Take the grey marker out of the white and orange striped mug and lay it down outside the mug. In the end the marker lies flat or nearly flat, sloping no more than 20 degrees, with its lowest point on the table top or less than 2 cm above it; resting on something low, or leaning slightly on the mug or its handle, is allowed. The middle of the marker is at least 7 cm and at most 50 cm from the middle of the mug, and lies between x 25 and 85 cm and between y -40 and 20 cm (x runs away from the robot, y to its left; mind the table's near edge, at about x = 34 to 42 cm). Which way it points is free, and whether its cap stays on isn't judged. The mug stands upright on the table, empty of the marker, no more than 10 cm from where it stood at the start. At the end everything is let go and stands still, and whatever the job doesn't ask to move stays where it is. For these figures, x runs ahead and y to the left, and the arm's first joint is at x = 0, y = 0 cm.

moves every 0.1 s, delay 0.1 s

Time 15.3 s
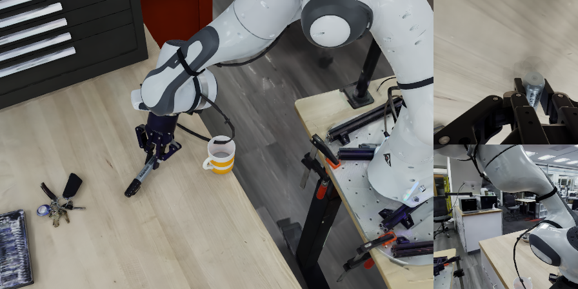C554 R454797447476589462584500446021e550658449

R497505499
hold
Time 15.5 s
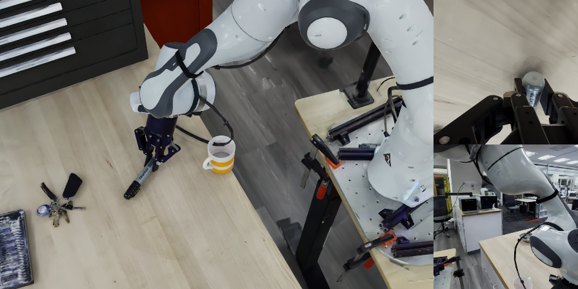C554 R454798447476589461584499446021e549659450

hold
R501497499
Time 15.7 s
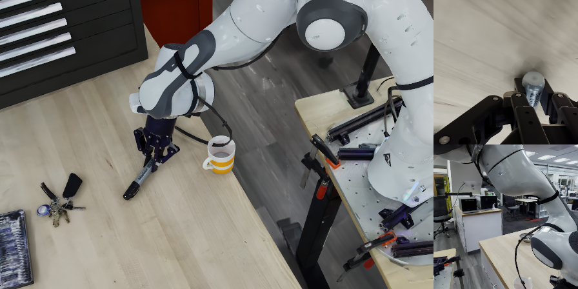C554 R453799447476589461584499446021e549660450

R502497499
R503498499
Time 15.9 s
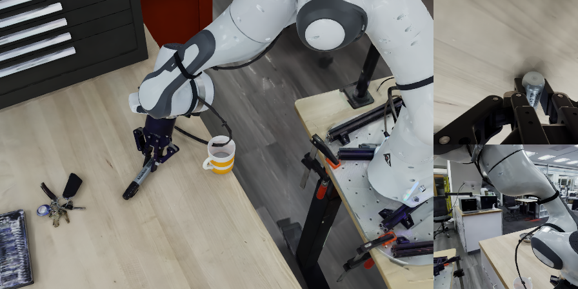C554 R453798446475589461584500446021e549659450

R503498499
R503498499
R503498499
R503498499
R503498500
R503498500
R503498500
R503498500
R503498500
R503499500
R502499500
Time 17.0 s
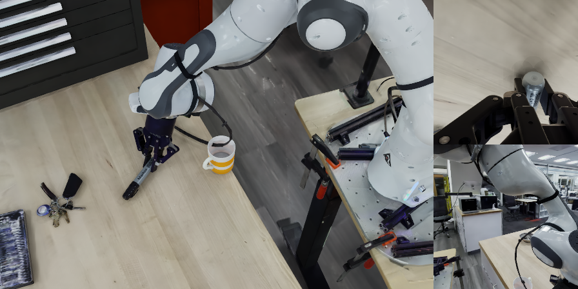C554 R453798446475589461584500446021e549659450

hold
hold
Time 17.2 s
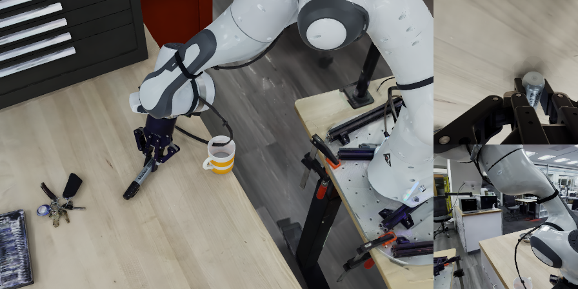C554 R454798446476589461584500446021e549659449

hold
hold
R500500500500500500540
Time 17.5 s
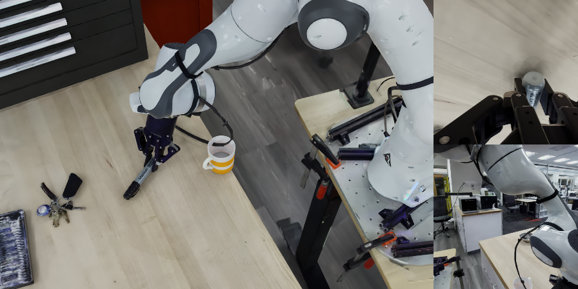C554 R454798446476589461584500446021e549659449

R500500500500500500540
R500497501500500500540
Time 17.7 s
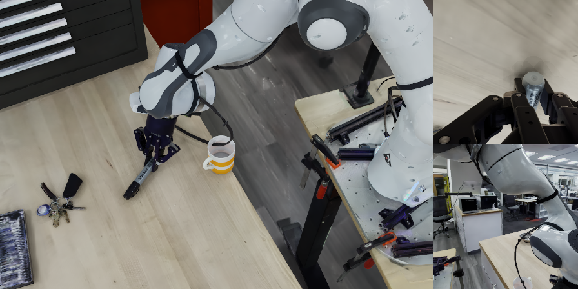C554 R454798446476589461584500446029e549659449

R501495501500500500540
R503479505500500500540
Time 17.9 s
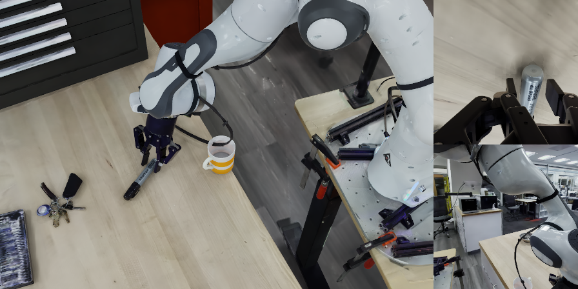C554 R453797447475589462584500446046e550658449

R506463507500500500540
R509445510500500500533
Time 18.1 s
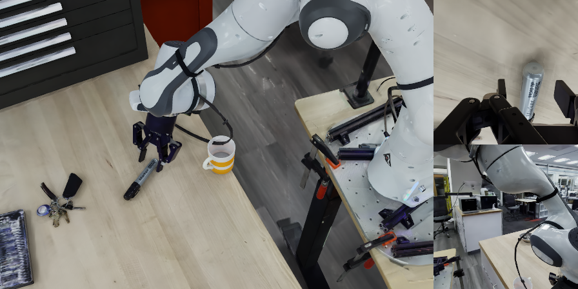C554 R453794447475589461584500446063e551656449

R512432513500500499524
R514433512501500498516
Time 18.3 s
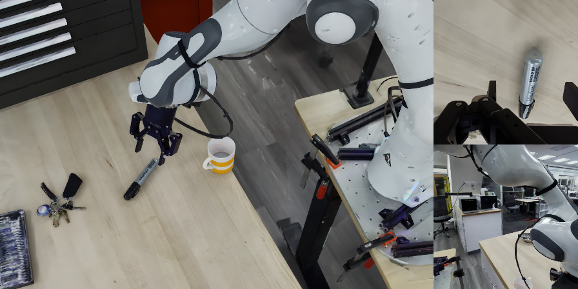C554 R453785449474588461584501446080e555652448

R516439511501500497508
R514462507501500497500
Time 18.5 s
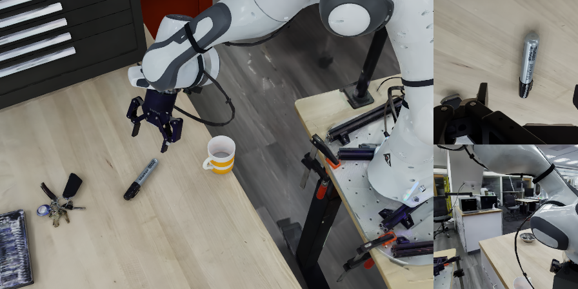C554 R454774451473588460584501446088e560646448

R512483503501500497500
R509499502502500497500
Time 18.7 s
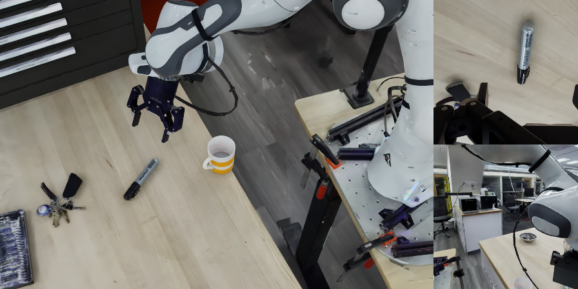C554 R455768452473588460584502446088e564643447

R507507501502500496500
R504508502502500496500
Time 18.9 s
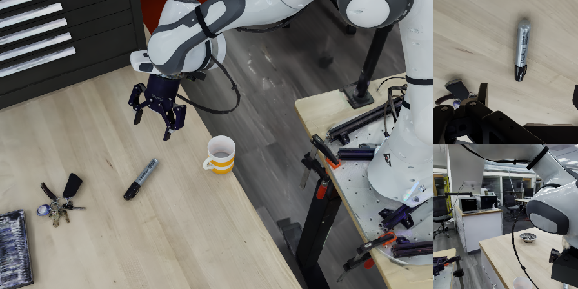C554 R457768451473588460584501446088e565643447

R502506503502500497500
R500504503
